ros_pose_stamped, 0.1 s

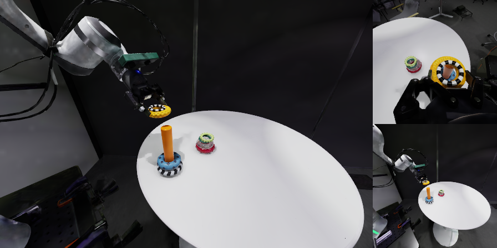R 491 -16 239, 17 -69 -70, -98 -20 -4, 79. Camera 255 -416 428, 60 64 -48, 72 -69 -2
pose: {position: {x: 0.4914, y: -0.0157, z: 0.2386}, orientation: {x: 0.710, y: -0.589, z: 0.311, w: 0.229}}
gripper: {position: 0.0793}

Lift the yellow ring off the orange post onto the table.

pose: {position: {x: 0.4891, y: 0.0252, z: 0.1595}, orientation: {x: 0.708, y: -0.594, z: 0.294, w: 0.245}}
gripper: {position: 0.0638}
